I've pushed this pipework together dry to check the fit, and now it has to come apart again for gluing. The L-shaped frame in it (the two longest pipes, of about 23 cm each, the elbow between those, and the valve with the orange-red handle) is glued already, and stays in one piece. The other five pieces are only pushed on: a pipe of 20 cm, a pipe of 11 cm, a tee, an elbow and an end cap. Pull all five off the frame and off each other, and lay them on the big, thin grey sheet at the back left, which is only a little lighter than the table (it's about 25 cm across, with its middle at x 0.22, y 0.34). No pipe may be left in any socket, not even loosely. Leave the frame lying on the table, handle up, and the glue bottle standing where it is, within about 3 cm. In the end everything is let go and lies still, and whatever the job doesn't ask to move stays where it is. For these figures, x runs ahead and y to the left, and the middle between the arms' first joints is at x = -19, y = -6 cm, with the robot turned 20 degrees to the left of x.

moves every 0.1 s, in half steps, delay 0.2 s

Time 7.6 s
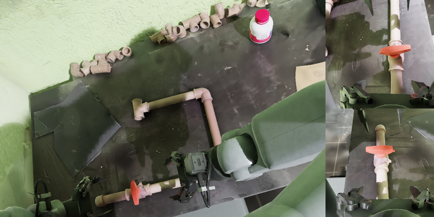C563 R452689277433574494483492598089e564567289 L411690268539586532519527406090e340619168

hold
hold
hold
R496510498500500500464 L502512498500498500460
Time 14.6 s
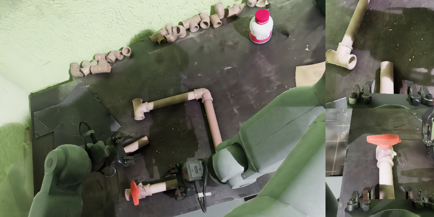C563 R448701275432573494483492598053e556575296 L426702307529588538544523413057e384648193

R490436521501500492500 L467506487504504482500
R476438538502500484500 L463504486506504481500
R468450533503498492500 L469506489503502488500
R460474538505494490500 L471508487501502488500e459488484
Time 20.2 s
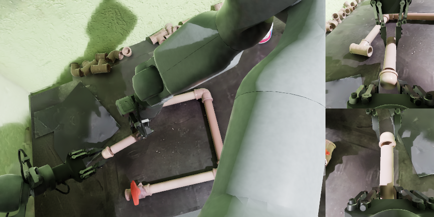C563 R423689313456589485448489585025e522560315 L404691301562559552557512419034e372640175

R436490512506478484490 L466484501497466488490
R435496505506480482490 L462486494495466489490e524488462
R435502509507484489490 L454488493493466493490e512484463
R437506510505486492490 L449492487490468497490
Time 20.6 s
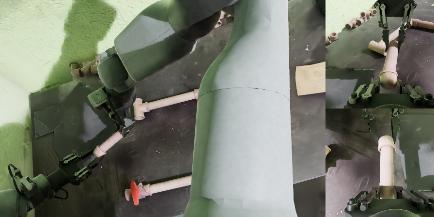C563 R411686316470593481435494575025e504558318 L396688300550555566578503438034e380639167

R444508518502492500490 L443494490490468499490
R447508523501496506490e476536500 L440498496492466501490
R455512526501500512490e500546500 L439500504493464505490e518492482
R455514526498504516490 L443502506495464508490e514494485
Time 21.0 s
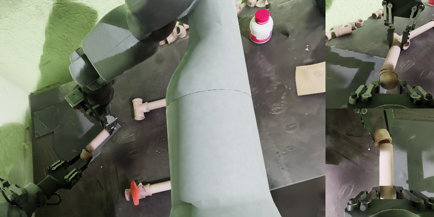C563 R401687319471594481431493572025e494560318 L385688299536560572590499455034e384637163

R469526525497504514490 L449508509497468510490
R475534524497504512490 L450514513497468510490
R482540514499502508490 L461526512495474508490
R487538505 L473530511498480504490e501504508
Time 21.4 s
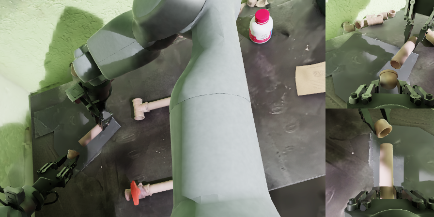C563 R395691324461590481434487574025e494568318 L373690301513564576598505479034e388637161

R492532501e501544494 L481534508498486504490e488500503
R494520499e506536497 L492524501498494502490
R494516497 L498520502
R500516500 L498520502500498500490e480498498
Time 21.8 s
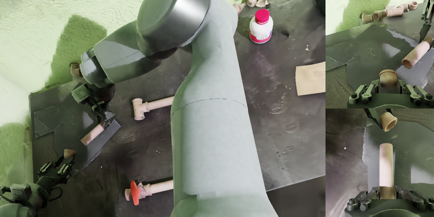C563 R393697325460590481434486573025e493575318 L368696302503565576599507490034e389638162

R500516500 L498522500e476496498
R498514498 L500520500
R498512498e506520497 L500518500
R498510498500500502490e508522497 L500514502500498502490
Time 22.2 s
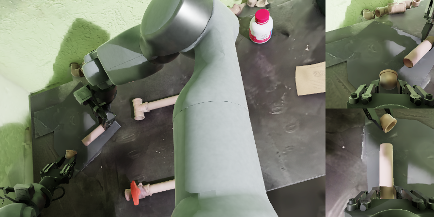C563 R393699326460590481434486574025e493578317 L368699302502566576599507490034e387638162

R496510498 L500512502e478496498
R500510502 L502512502e472494497
R500510500 L500512500
R498506500 L502510500
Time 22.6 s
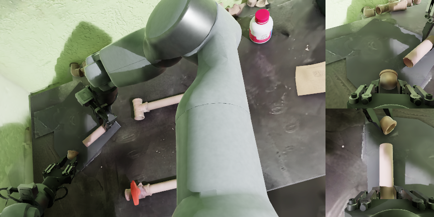C563 R393700326459589481434486574025e494580317 L367701303501566576599508491034e385637162

R498504498 L502504500
Re504512498
R498502498e504512498
hold
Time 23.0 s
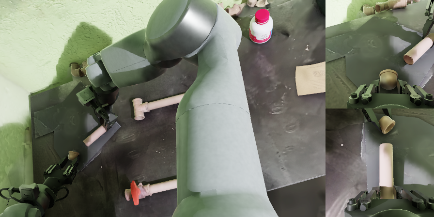C563 R393701326459589481434485574025e494581317 L367702302501566575599508491034e384637162

hold
hold
hold
hold
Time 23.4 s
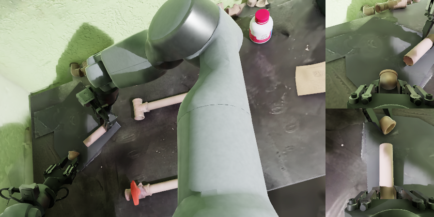C563 R393701326459589481434485574025e494582316 L367702303501565576599508491034e384637162

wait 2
R500500500500500500526 L500500500500500500523
R500500500500500500526 L500500500500500500523
R500500500500500500522 L500500500500500500520
R500500500500500500506 L500500500500500500506
R506478501 L502482498e479492492
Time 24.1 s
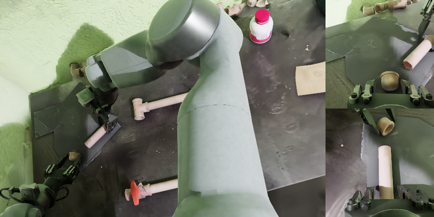C563 R392701326459589481434485574049e495581316 L367702303501565576599508491055e383637162

R510456503e528482505 L502464496500498498500e475488487
R525436515498502500500e544470506 L516442502505498494500
R538430522494504499500 L530430505509496491500
R553446530494508497500 L537442510513494487500
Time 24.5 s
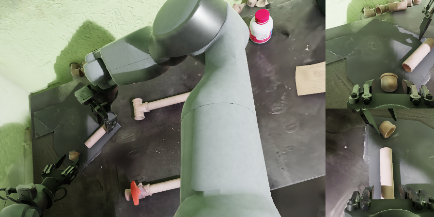C563 R396693326460589479434487574049e500578317 L370695302502564577600505493055e384636160

R557462530494508497500 L541458514516494486500
R562478524492508497500 L545476515514492483500e515494489
R564486527494508497500 L549482517514490483500e507494489
R566492527496510500500 L555490516514492483500
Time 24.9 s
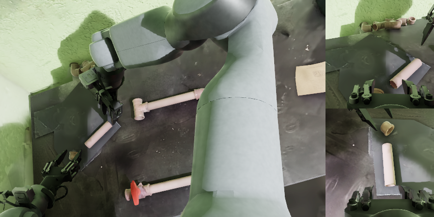C563 R407686331460589477438492578049e510573317 L378687305504556583600495499055e389635158

R566492525496510502500 L554492518512492483500
R570496521500512502500 L553498517508490483500e510502501
R570498521502514504500 L552496519506490482500e496502504
R571502515505516507500 L554500518502494484500
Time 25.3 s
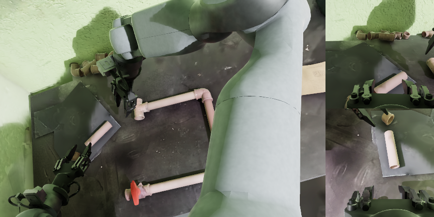C563 R420685336457588479444493582049e522572315 L388685309504548587598482505055e393635158

R571506517511520509500 L554500520498494484500
R573506511509520507500 L554502522490494483500e501516528
R576506508505518507500 L552504523488496483500e486520535
R573506511502518504500 L551500527489500491500
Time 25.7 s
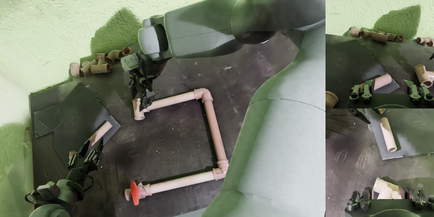C563 R433686339450586490455484588049e536571309 L399686312506552585595471512055e396638162

R573508511498518504500 L549504529490500495500
R571506513496518504500 L551504531492500497500e493522546
R571506513494518503500 L547510531492500501500e481520546
R569504513494516503500 L549508531493502505500
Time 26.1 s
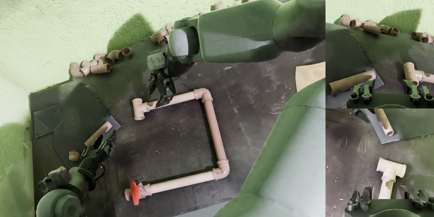C563 R445687342447585495465484592049e546570304 L407687317507557582593468515055e397641169

R571506515494516503500 L551508531493500505500
R545504511496510502500 L532504519e481512532
R541504508496510502500 L526504519498502502500e465510533
R537502508496510504500 L522508520497502508500
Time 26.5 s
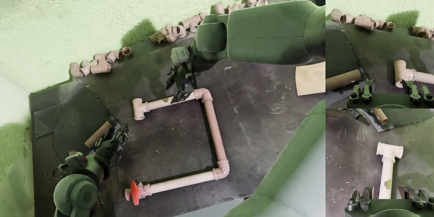C563 R458688344445584497474487596049e554570298 L417688323505561579594470516055e397644177

R545504511496510502500 L534504522
R527502507496506500500 L521502512e473506525
R520502504496506500500 L511504509498500504500e457506528
R520502504498506502500 L509504511499502506500
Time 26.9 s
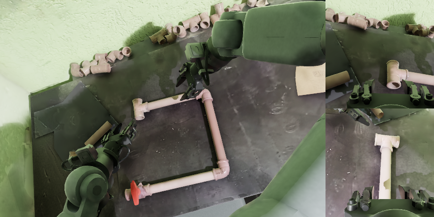C563 R464688346444583498480489597049e557570296 L421690326504562578595473517055e394646183

R522502504 L519500512500502504500
R518502504498504502500 L511502507
R514500503 L511500509e463502528
R514502503498504500500 L505502507e448502533
